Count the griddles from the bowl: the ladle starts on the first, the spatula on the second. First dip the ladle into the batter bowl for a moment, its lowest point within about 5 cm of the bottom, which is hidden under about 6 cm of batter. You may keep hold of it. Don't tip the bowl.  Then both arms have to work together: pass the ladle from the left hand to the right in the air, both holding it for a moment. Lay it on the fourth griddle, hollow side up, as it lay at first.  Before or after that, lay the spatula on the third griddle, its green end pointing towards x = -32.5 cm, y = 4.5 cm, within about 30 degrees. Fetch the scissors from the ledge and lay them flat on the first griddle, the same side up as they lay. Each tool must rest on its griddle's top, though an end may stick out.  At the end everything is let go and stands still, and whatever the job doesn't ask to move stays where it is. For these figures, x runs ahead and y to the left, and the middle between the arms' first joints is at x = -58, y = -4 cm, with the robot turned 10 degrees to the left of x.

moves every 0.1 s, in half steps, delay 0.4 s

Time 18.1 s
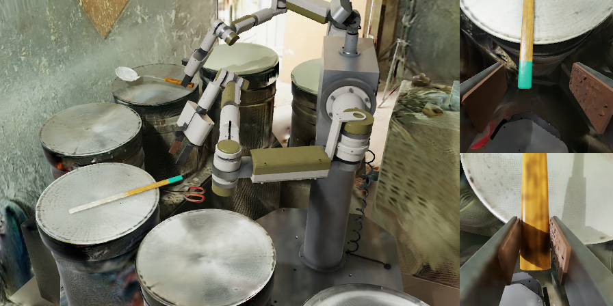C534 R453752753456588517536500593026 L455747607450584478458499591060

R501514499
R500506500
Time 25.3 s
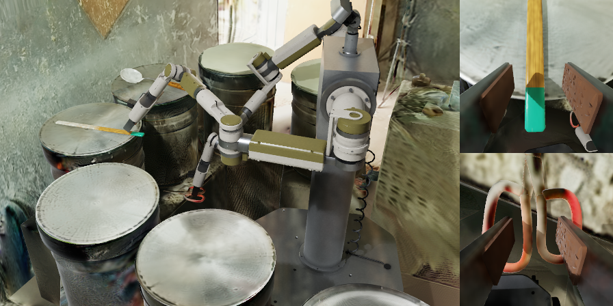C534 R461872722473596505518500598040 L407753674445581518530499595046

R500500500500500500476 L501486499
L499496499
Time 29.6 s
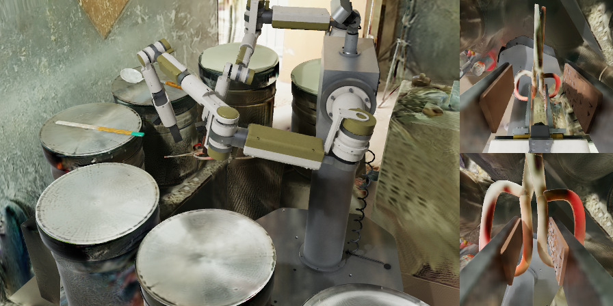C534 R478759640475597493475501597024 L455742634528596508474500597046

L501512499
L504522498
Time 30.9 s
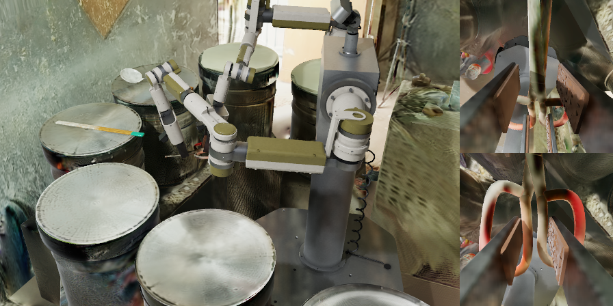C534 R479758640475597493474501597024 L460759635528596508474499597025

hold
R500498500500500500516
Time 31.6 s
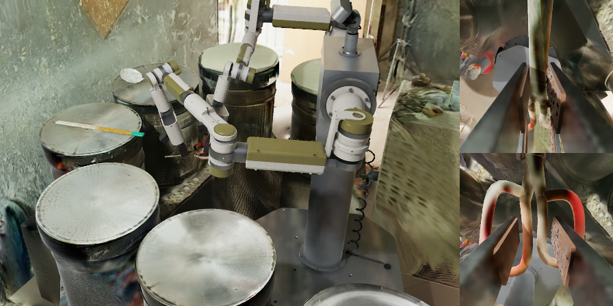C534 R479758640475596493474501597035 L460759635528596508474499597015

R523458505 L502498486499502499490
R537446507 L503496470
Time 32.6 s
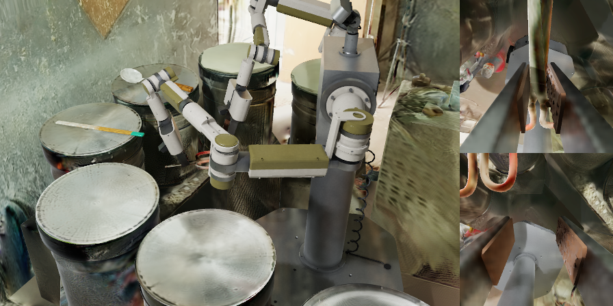C534 R500746645475596493475501597040 L463757614532594505479502598015

L514486379500504500490
L517488379500504500490
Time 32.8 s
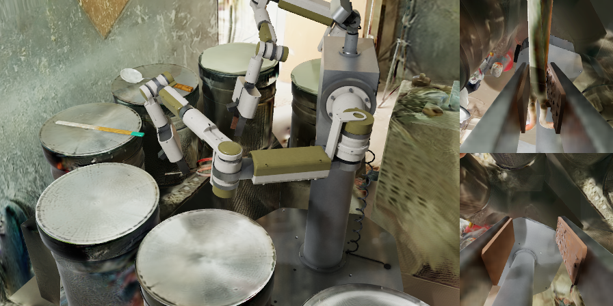C534 R505744647475596493474501597040 L464755601534594504482503598015

L519492381501504501490
L519494381500504503490
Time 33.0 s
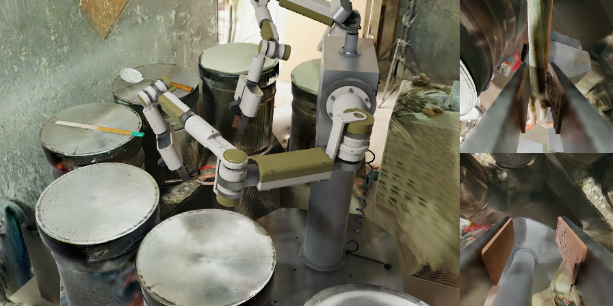C534 R506744647474596493474500597040 L466753588535594503485503599015

L519502381502504504490
L517508379503504506490
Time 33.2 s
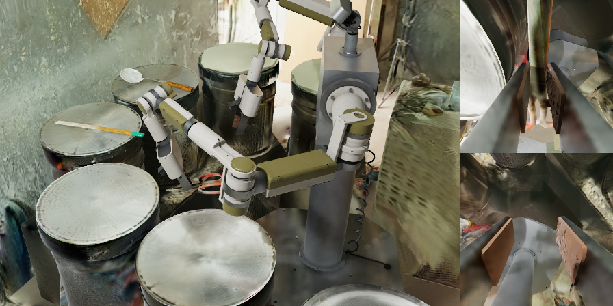C534 R506744647474596493474500597040 L468752575536593502488503599015

L517514379502504504490
L519518381503502503490
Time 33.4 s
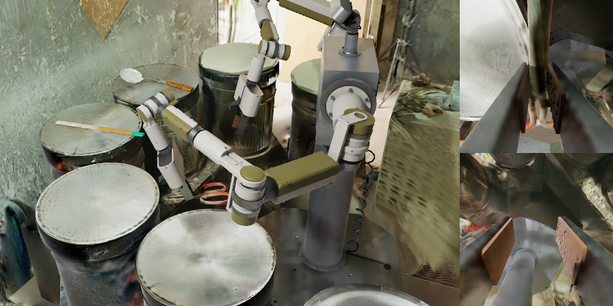C534 R506744647474596493474500597040 L470751562535594501490502599015

L519524392503502503490
L521528402500504503490
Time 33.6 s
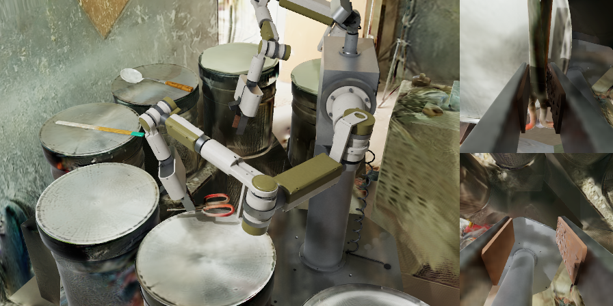C534 R506744647474596493474500597040 L472751550533594501492501600015

L515532434
L509536467
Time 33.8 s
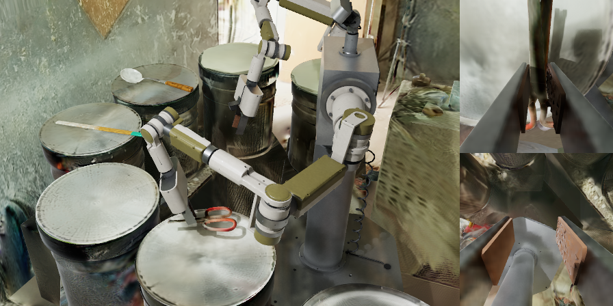C534 R506744647474596493474500597040 L473752537531595502494500600015

L505530486
L504524496
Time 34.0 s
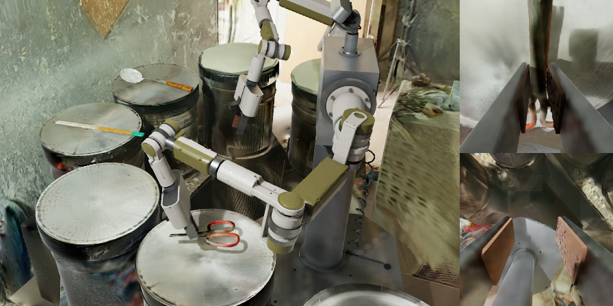C534 R506744647474596493474500597040 L475755525530595502496500600015

L501512499
hold
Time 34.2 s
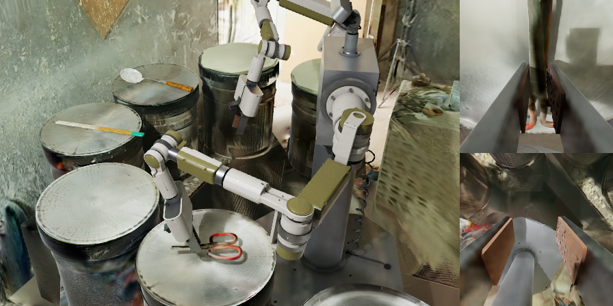C534 R506744647474596493474500597040 L477759519530595501496500600015

hold
hold
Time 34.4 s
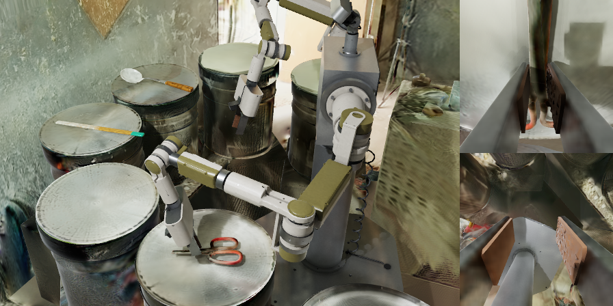C534 R506744647474596493474500597040 L477762518530595501496500600015

L500500500501500501526
L500498500501500501526
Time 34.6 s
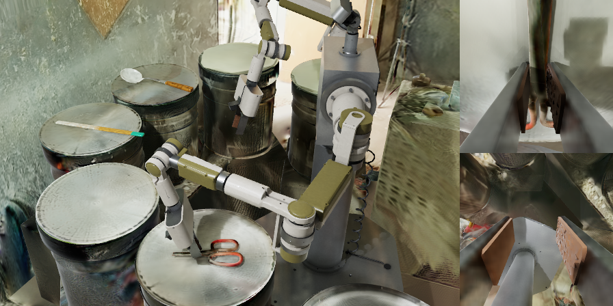C534 R506744647474596493474500597040 L477763518530595501496500600015

L500498500500500500513
hold
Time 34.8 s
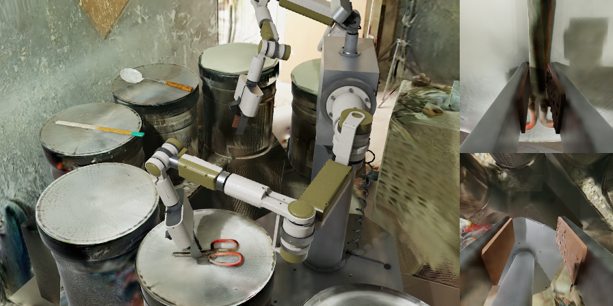C534 R506744647474596493474500597040 L477763518530595501496500600015

L497486500
L497470500
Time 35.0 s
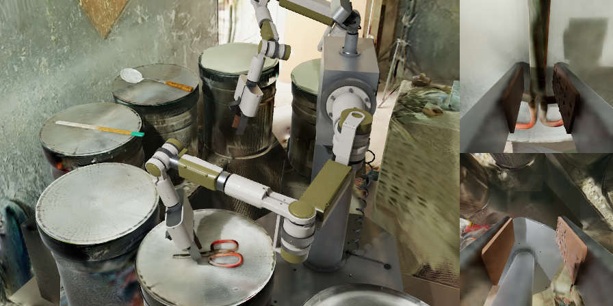C534 R506744647474596493474500597040 L477763518530595501496500600033

L494446500
L492426500
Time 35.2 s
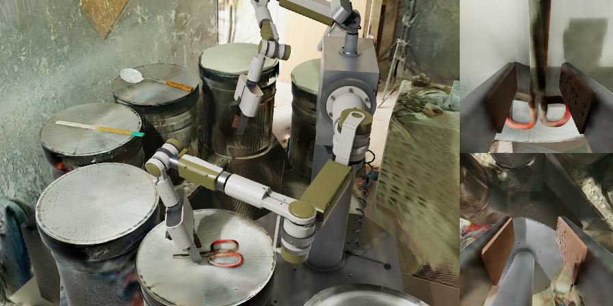C534 R506744647474596493474500597040 L477763518530595502496500600040

L490418502
L490418502
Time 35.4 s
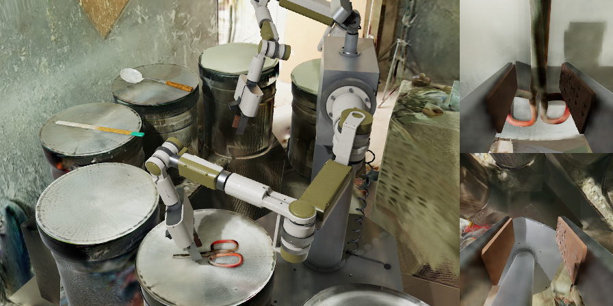C534 R506744647474596493474500597040 L477761518530595501496500600040

L490438502
L493460502
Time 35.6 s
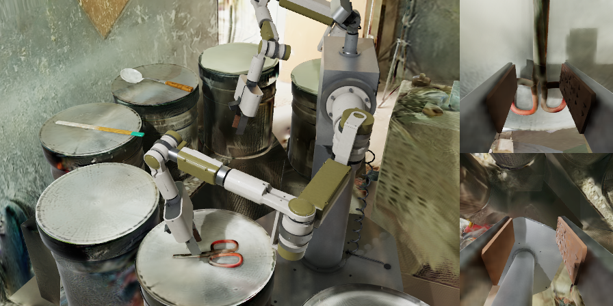C534 R506744647474596493474500597040 L477755518530595501496500600040

L497480500
L499496501
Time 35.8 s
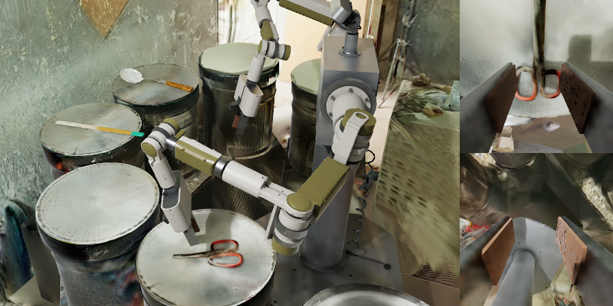C534 R506744647474596493474500597040 L476746518530595501496500600040

hold
hold
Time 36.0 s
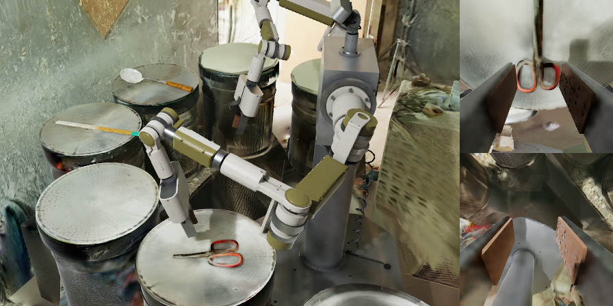C534 R506744647474596493474500597040 L475740518530595501496500600040

hold
hold
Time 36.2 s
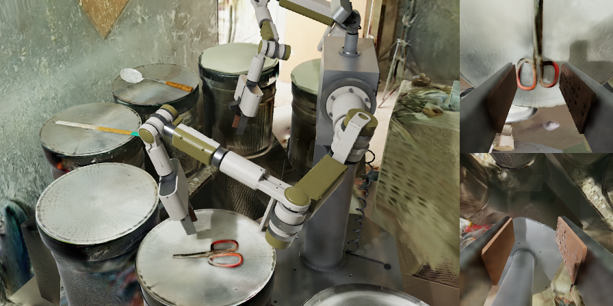C534 R506744647474596493474500597040 L475738518530596501496500600040

hold
hold
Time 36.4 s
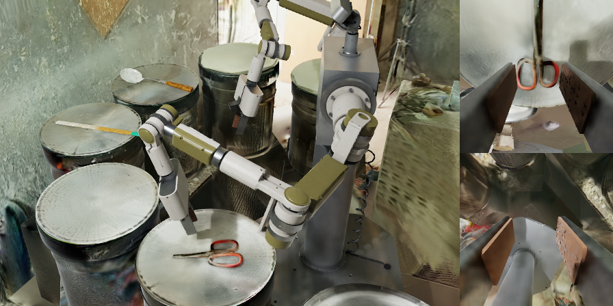C534 R506744647474596493474500597040 L475738518530596501496500600040

hold
hold
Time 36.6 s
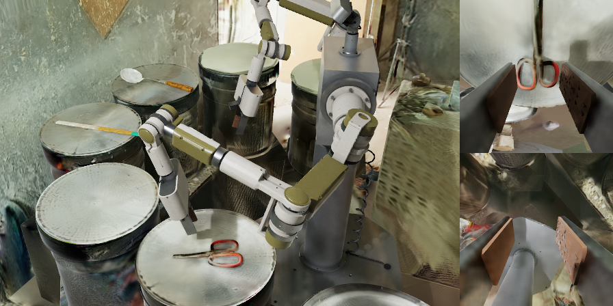C534 R506744647474596493474500597040 L475738518530596501496500600040

hold
hold
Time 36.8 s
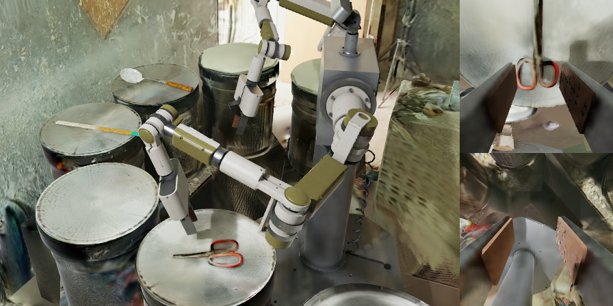C534 R506744647474596493474500597040 L475738518530596501496500600040

hold
hold
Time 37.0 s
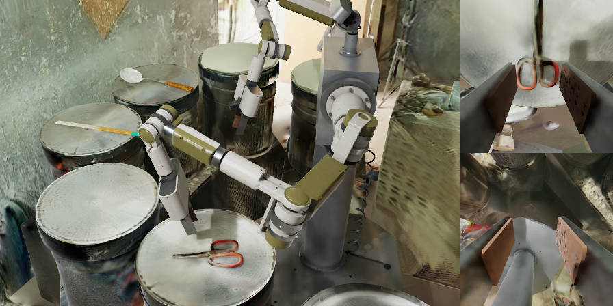C534 R506744647474596493474500597040 L475738518530596501496500600040

done
